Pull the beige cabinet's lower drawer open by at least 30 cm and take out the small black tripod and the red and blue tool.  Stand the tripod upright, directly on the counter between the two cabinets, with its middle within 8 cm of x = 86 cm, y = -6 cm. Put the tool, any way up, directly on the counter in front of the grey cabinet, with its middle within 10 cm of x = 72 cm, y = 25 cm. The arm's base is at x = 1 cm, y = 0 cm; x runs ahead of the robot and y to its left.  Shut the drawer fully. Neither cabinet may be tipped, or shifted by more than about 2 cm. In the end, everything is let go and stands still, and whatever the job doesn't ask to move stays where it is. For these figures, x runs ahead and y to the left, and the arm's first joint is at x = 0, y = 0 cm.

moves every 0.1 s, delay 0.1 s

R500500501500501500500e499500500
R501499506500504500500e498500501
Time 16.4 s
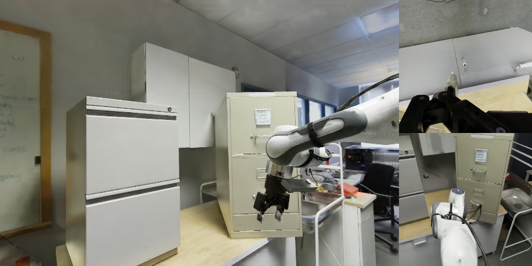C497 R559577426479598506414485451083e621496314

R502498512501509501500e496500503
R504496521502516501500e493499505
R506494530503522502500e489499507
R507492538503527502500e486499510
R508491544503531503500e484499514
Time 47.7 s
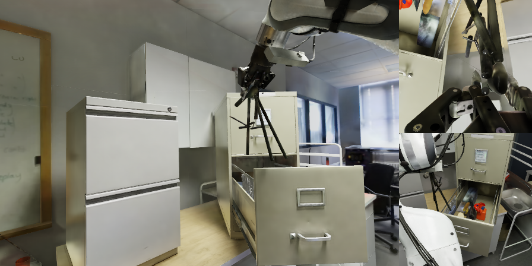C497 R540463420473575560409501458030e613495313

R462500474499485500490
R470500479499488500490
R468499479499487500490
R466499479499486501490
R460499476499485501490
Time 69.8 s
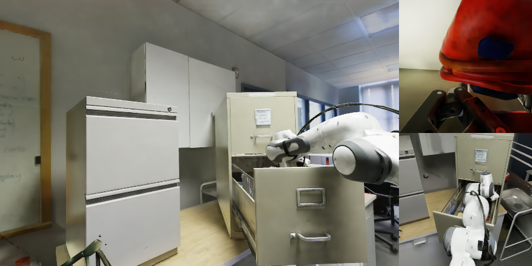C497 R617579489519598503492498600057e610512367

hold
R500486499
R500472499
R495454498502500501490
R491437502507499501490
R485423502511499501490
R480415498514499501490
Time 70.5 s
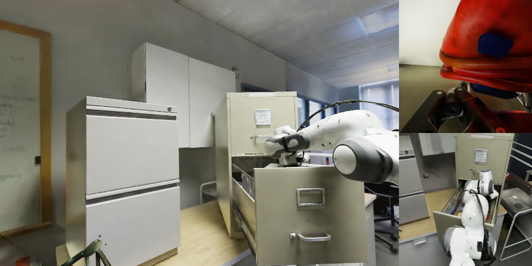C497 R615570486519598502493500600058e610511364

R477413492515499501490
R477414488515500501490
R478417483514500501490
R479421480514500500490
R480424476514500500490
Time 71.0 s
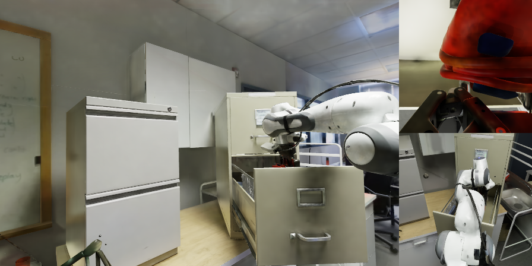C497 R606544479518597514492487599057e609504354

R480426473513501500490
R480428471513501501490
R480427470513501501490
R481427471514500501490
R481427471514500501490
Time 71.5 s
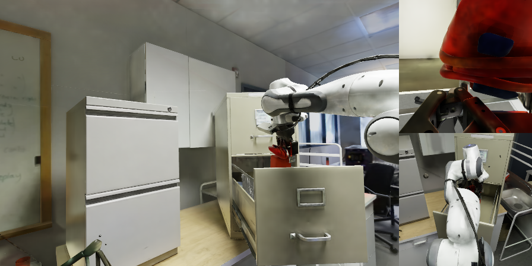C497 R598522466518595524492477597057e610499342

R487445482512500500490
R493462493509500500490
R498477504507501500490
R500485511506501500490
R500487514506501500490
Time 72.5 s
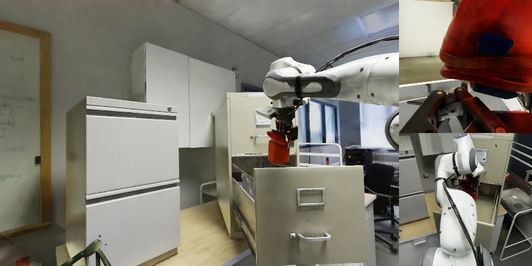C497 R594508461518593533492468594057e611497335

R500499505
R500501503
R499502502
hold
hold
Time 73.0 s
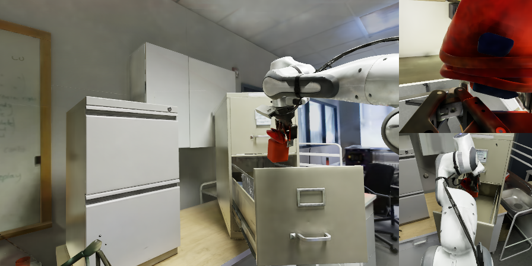C497 R595508462518592533493468594057e610498336

R499500498
R500499497
R500500497
R500500497
R500501497
R500501497
R500501497
R486498492500497500490
R473495486500494500490
R461492480500492500490
R467493481499493500490
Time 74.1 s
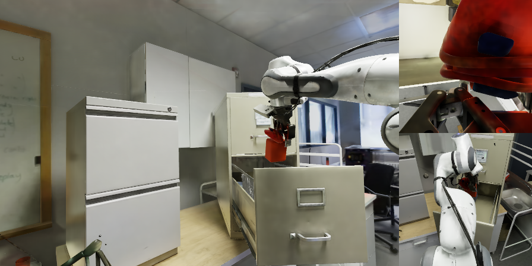C497 R589506461517592535489467594057e610498336

R465493479499493500490
R465493480499492500490
R461492479499491500490
R468494483499493500490
R467493482499493500490
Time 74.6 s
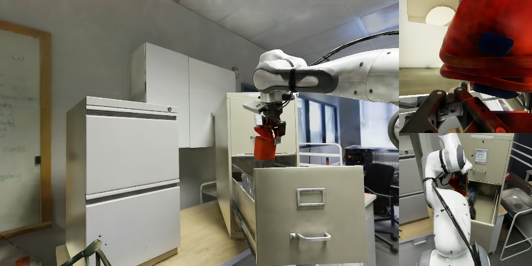C497 R575504454513592536479467592057e608497334

R465493482499493500490
R461492480499492500490
R468493484499493500490
R466493484499493500490
R465494484499493500490
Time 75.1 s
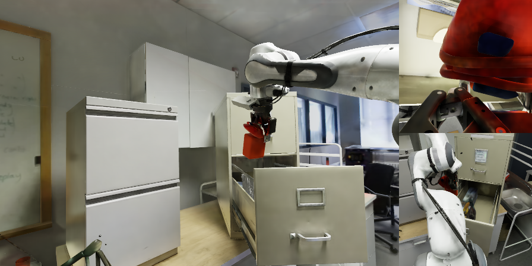C497 R562501448510592537471467590057e606497333

R460494482499492500490
R467495487499493500490
R466497485499493500490
R465498484499494500490
R461499480499493500490
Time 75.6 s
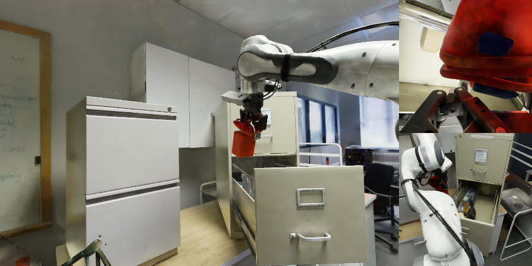C497 R550499441506592538462467587057e604497332

R468500484499495500490
R467500482500495500490
R466500481500495500490
R462501478500495500490
R470501482500496500490
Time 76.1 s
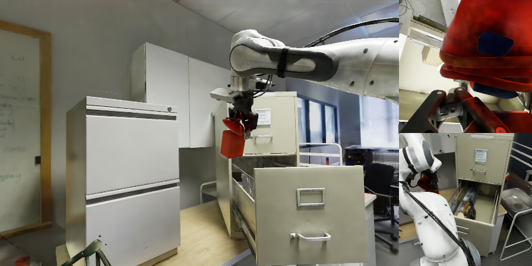C497 R537499433502592538454467582057e603497331

R469501481500496500490
R468501481500496500490
R463501478500496500490
R470501483
R468503483500497499490
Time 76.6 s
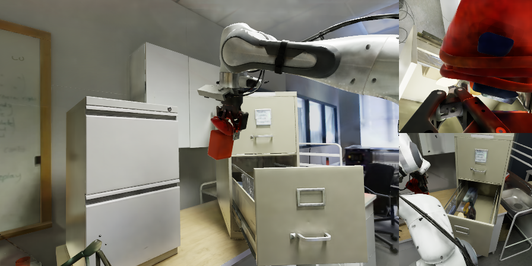C497 R525499423498593538447467578057e601497330

R467505484500496499490
R462506483500495499490
R470505488
R470513492500498498490
R470521496500499498490
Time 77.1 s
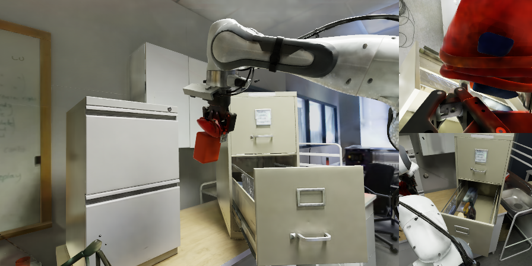C497 R513501416496593536441468574057e598498331

R466528497500499498490
R473523500
R476529505501500498490
R480534510501501498490
R480541512500502498490
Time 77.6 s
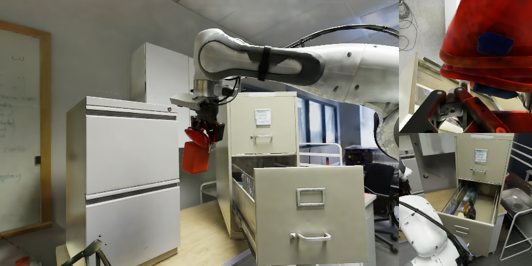C497 R504510414496594533437472573057e595499333

R485534511
R485537511501502498490
R485538511501502498490
R484542511501502498490
R488534509
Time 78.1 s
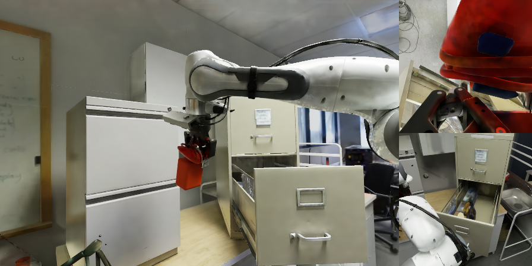C497 R498524418498595531437475574057e593500335

R487537510501502498490
R487538511501502497490
R485543512501502497490
R487535510501502498490
R486537510501502498490
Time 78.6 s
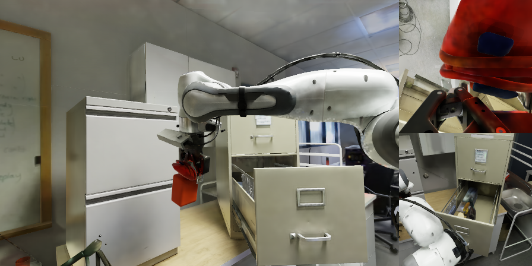C497 R493538421500596528437478574057e591502338

R485538510501502498490
R484542510501501497490
R487534508
R486536508501501497490
R485538509
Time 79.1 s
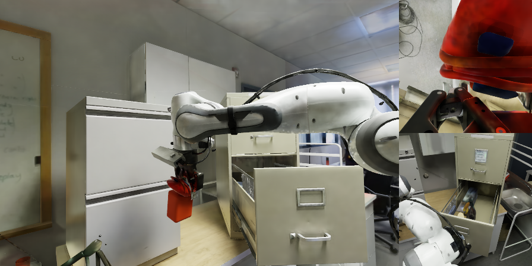C497 R489551425502597526436481575057e587504343

R484542509501502498490
R487534507
R486537508500502497490
R486538509500501497490
R483542510500501497490
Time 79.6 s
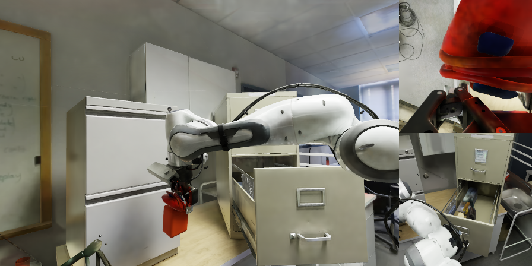C497 R485565427504597523436485575057e583508348

R485533509
R484534510501501497490
R483535510501501497490
R481539511501501497490
R483532510501502498490
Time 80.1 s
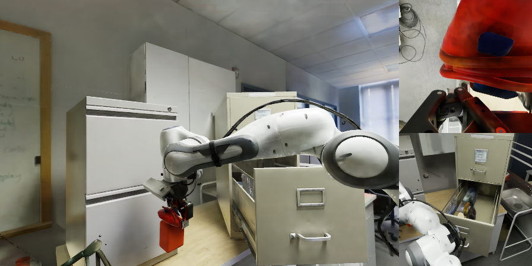C497 R480579430506598520436488576057e579513353

R484535511501502497490
R484537511501501497490
R484539512501501496490
R484544512500501496490
R484545512499501495490
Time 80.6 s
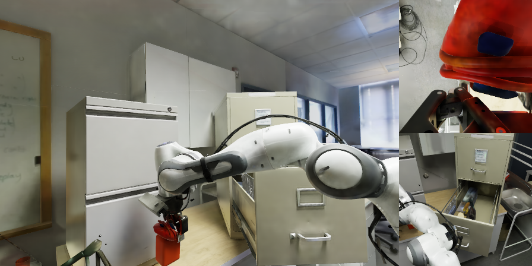C497 R476593434508598517436492576057e573521359

R485542512499501495490
R488530509500501496490
R491524507500500496490
R494519504501500496490
R496517503501499495490
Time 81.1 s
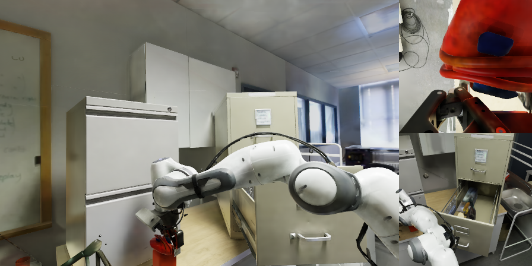C497 R472606437509599513437495577057e567529363

R497516502501499495490
R497514501501499495490
R498512500501499495490
R500511499501499495490
R501510498502498495490
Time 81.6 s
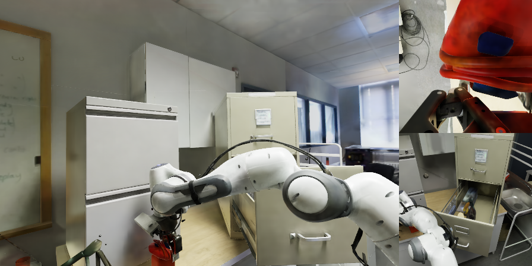C497 R471611439510599512437497578057e565533365

R501510498502498495490
R501509497502498495490
R501506497502498496490
R501504498502498496490
R501502498503498496490
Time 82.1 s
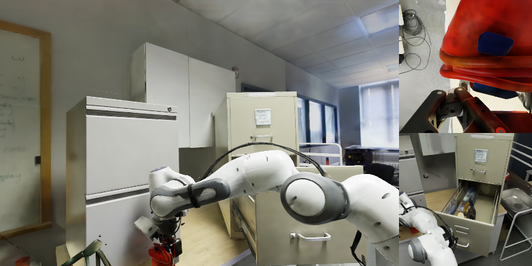C497 R471614438511599511437498578057e564535365

R500502498503498496490
R500502498503498496490
R500502498502498496490
R500501498502499497490
R501501498
R502500499
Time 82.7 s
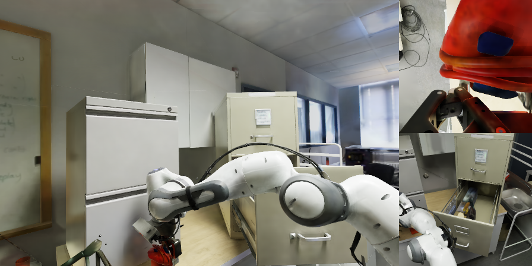C497 R471614438513598514436498577057e563535365

R503500500
R503500500
R502500501
hold
hold
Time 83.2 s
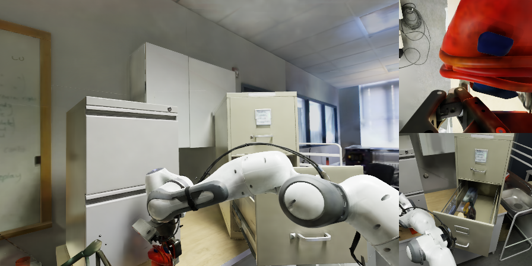C497 R471614438514598514436498577057e563535364

hold
hold
R500501500500500500519
R500501500500500500519
R500501500500500500519
R501502498499500500514
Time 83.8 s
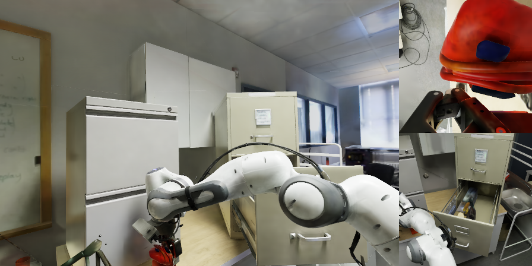C497 R471612439513598515436497577072e563535364

R502506496499500499505
R502508496
R501508496
R501507497
R500505497
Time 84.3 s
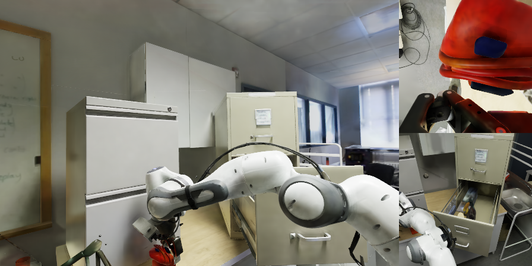C497 R472613438514598514436498577077e563535364

R499502498
hold
hold
R501488503
R504477505
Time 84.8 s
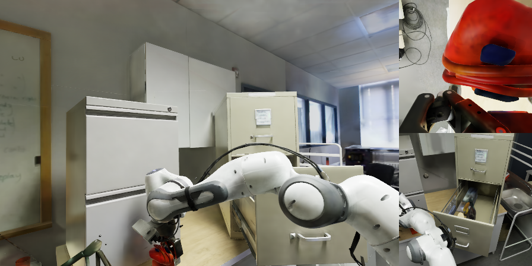C497 R472614438515598514436499577077e563535364

R506464505
R509453504
R510441493502499502500
R509433482504499504500
R512428469505498505500
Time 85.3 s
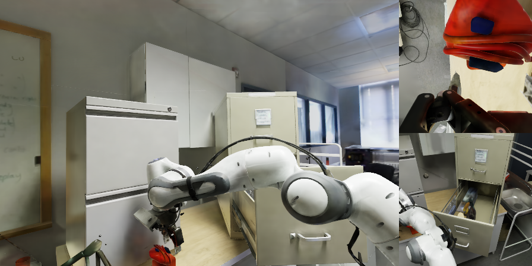C497 R472599439512598517436494577077e566529361

R517427460506497505500
R530433455504494505489
R541441453503491505489
R553450453501487504479
R562456454500484502488
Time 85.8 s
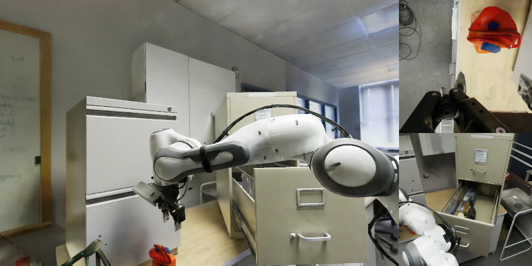C497 R476574425504597524430485570065e578512349

R566459454499482502477
R567460454499481502486
R565460454499480503476
R564459454500480503484
R562458454500480503477
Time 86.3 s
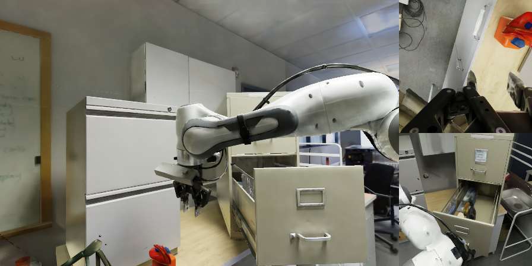C497 R496557410497597522416486552036e598499329

R561458455501480504482
R564459458500480503481
R567461459500480502489
R564468468501483501484
R559476475501485500493
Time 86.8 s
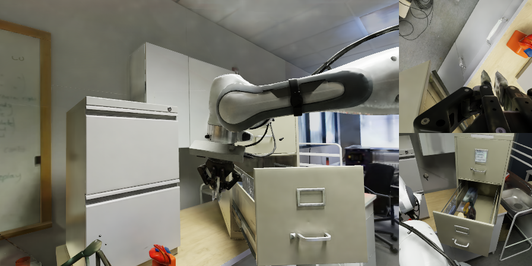C497 R517542396491597522406485530008e614496308

R554482479501486499494
R538490485500490500500
R537494489501491499500
R539496493501491498500
R546496495502490497498
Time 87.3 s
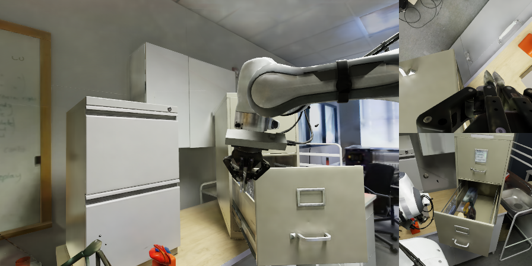C497 R533537392492597524402487518002e624499296

R538495497502492498498
R542495499504492497498
R545496501505492495498
R550496502505491494498
R540497501504493496498
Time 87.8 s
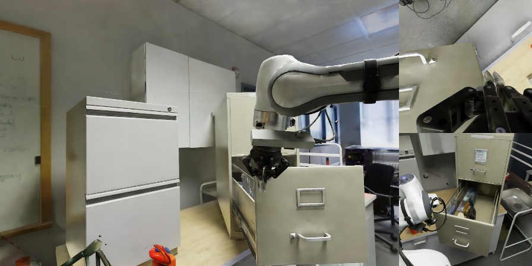C497 R547536393495596528401493509002e629501289

R541496502504493496498
R541497503504493496498
R542497504505493495498
R539497503504493496498
R527497501503495498498
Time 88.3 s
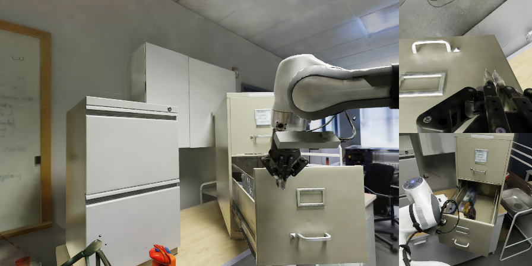C497 R561536395499595532400498502002e634505284

R521497504502496499498
R517497508501497499498
R515498511
R513498512
R512497512
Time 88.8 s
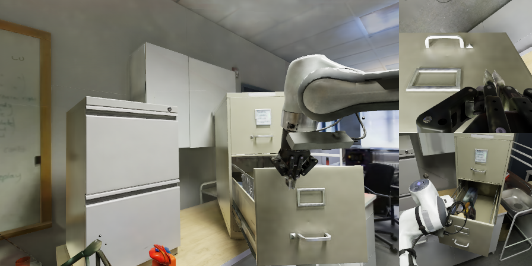C497 R567536396500595533400500500002e636506282

R511496512502498500498
R510496512
R510496513
R508496512
R506496510
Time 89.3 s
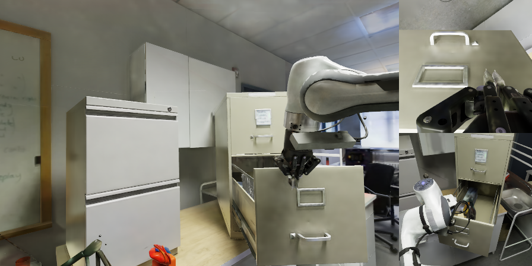C497 R569536398500594533400500499002e637506282

R504496509
R503496508
R503497508
R503497506
R502498504
